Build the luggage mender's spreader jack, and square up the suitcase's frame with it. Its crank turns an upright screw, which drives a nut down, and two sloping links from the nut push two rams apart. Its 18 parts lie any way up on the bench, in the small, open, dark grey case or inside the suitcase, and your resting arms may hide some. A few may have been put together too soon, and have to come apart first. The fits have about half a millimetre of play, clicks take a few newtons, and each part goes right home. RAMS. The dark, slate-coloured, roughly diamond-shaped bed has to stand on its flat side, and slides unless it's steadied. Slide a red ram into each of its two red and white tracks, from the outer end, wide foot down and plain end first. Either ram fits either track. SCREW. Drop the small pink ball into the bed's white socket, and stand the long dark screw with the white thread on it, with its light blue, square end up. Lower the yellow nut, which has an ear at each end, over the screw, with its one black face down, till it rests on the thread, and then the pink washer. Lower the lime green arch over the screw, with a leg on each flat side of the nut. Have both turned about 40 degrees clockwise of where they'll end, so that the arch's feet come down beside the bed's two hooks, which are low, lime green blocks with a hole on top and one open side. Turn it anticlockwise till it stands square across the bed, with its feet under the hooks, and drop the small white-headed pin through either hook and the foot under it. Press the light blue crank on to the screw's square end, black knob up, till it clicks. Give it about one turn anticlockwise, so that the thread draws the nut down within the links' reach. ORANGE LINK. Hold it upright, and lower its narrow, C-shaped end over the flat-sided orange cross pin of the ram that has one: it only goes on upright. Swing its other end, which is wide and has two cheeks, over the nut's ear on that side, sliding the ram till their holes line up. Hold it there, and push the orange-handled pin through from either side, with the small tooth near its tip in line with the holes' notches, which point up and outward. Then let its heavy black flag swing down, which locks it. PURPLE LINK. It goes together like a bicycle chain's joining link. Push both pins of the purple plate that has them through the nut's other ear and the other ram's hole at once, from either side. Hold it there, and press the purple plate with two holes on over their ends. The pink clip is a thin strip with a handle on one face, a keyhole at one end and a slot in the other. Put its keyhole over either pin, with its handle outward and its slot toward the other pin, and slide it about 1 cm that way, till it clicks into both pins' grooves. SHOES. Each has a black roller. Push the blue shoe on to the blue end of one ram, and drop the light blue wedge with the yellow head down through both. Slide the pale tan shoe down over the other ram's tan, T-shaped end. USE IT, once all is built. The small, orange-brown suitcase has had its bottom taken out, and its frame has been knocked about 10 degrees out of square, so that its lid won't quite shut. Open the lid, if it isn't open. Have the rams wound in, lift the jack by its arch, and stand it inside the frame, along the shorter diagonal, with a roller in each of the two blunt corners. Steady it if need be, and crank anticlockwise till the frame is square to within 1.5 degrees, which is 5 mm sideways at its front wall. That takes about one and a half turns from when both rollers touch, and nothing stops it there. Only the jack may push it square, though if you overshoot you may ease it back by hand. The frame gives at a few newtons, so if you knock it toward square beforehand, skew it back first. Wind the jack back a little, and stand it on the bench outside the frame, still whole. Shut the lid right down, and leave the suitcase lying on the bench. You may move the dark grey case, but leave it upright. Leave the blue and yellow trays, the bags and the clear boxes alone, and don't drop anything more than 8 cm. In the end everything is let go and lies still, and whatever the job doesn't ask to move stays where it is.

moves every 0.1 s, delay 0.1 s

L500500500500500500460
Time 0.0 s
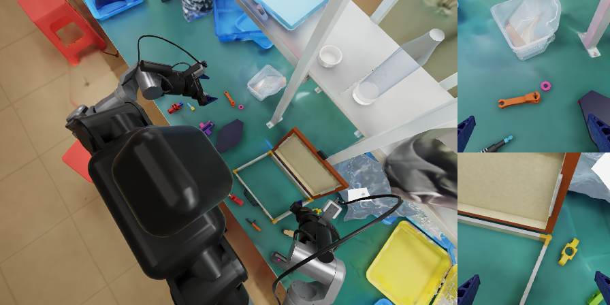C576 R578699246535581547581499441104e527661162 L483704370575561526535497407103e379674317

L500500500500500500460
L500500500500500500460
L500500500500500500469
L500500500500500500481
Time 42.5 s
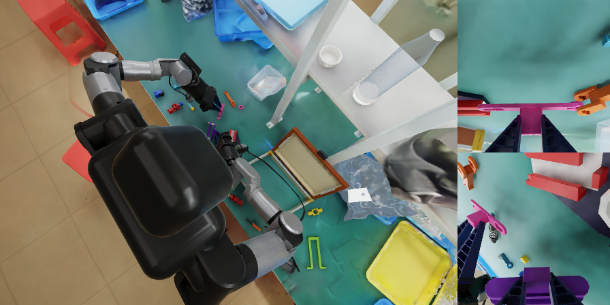C576 R485741332478561576474571435022e541674228 L489747366549586484530501596019e398657356

L496511509506506502490e508500504
L498505505502502501490e503500502
L500501502
hold
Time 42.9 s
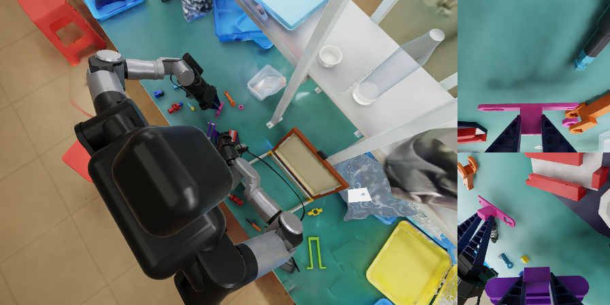C576 R485741332478561576474571435022e541674228 L488750368547587486535497594019e400657357

hold
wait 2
L500503499
L500505500
L499506500
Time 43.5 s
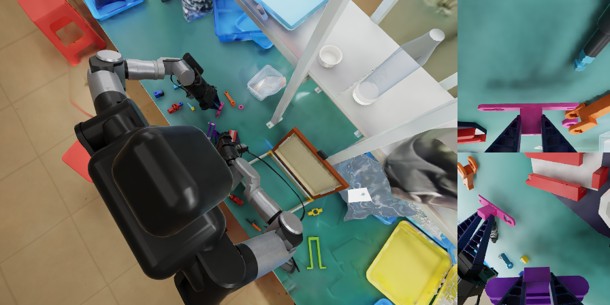C576 R485741332478561576474571435022e541674228 L488751368546587485535497594019e401657357

L500505501
L500505500
L500505500
L500504501
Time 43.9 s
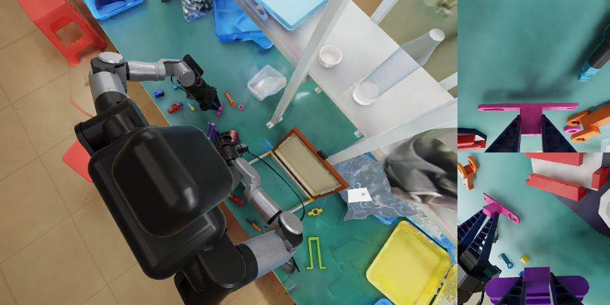C576 R485741332478561576474571435022e541674228 L488753368546587485535497594019e401659356

L500502501
hold
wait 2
L501500500501500500514
L501500500501500500509
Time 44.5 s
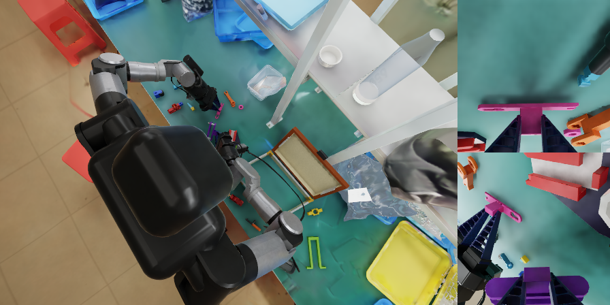C576 R485741332478561576474571435022e541674228 L488753368546588486534497594020e401659356

L500500499500501500507
L500500501
hold
hold
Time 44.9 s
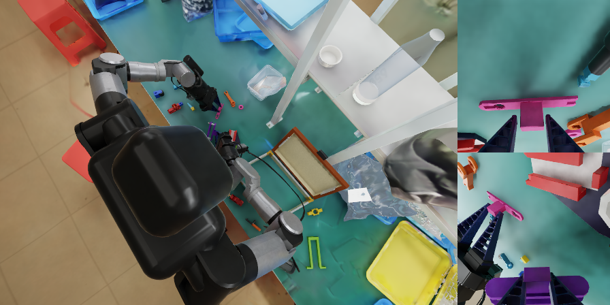C576 R485741332478561576474571435022e541674228 L488753368546588486535497594028e401659356

L492497502
L483494505
L481487507500499501506
L485480505500499500506
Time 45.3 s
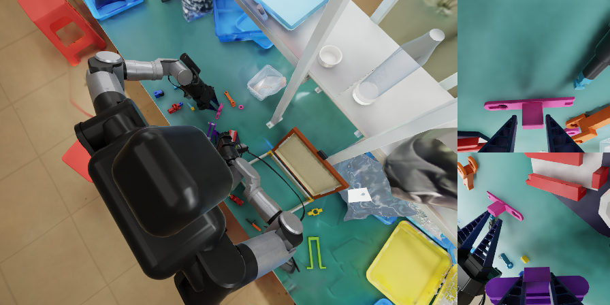C576 R485741332478561576474571435022e541674228 L483751370546588486535497594030e398655357

L493466502
L497458500
L501472500
L499492499
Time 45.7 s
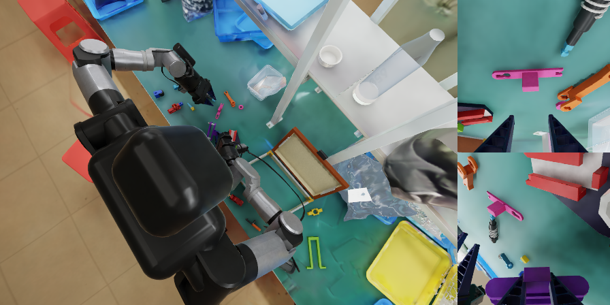C576 R485741332478561576474571435022e541674228 L482737371547587486534496594033e394646358

L497501498
hold
hold
hold
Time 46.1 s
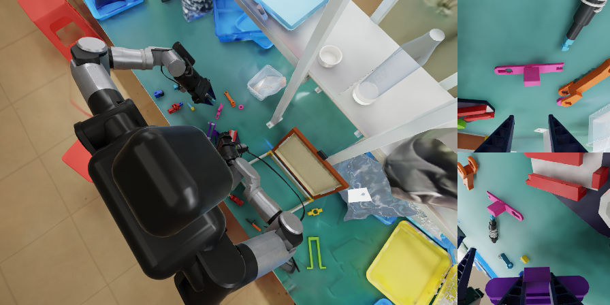C576 R485741332478561576474571435022e541674228 L481737370547587486535497594033e394646358

L497503497498499501500e500503499
L490509488490497503500e499511496
L483515476481493504500e497520491
L479515466473490503500e495527486
L479509456468490500500e494531481
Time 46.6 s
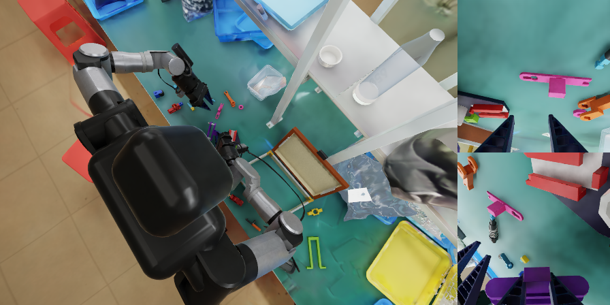C576 R485741332478561576474571435022e541674228 L476741360545583467527522594033e393652354

L483500454466489497500e493532478
L488490458466489494500e494530476
L492483467470490491500e496526478
L495483478477491491500e496520481
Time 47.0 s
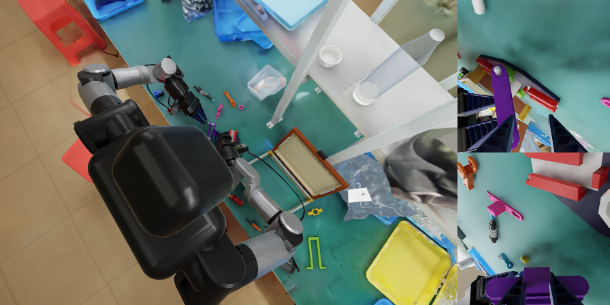C576 R485741332478561576474571435022e541674228 L471737342558556440519562576033e390663347

L497489488486494494500e498512488
L499496497495498498500e499505495
hold
hold
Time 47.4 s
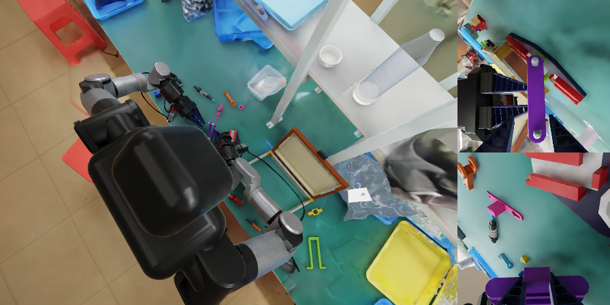C576 R485741332478561576474571435022e541674228 L470735340563546437519570569033e390667343

hold
hold
L505504496
L508508493500499501500
L508509492
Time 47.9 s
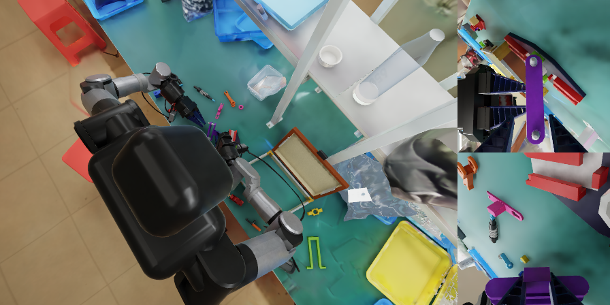C576 R485741332478561576474571435022e541674228 L471736339563546438518570569033e390668342

L507507493
L505504496499500501500
L504503497
L503503496
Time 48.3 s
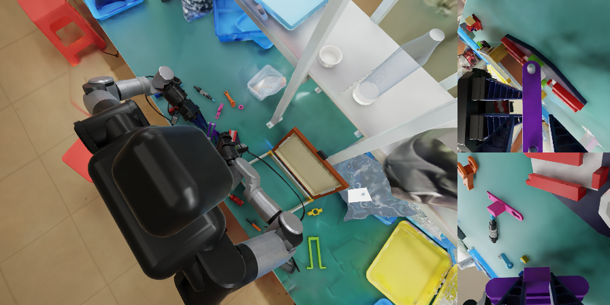C576 R485741332478561576474571435022e541674228 L474738337563546437517571569033e391670342

L503503496
L503503496
L503503496
L504503496
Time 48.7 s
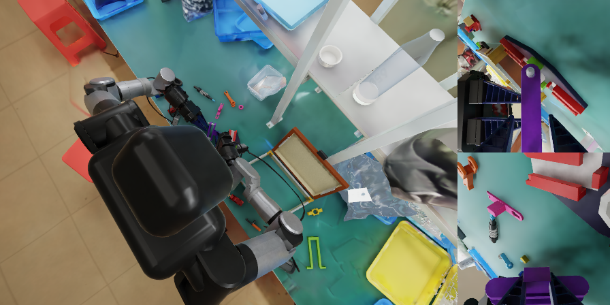C576 R485741332478561576474571435022e541674228 L475739335563546437517571569033e392670341

L503502497
L502501498500500500467
L500500499500500500467
L500500499500501500480
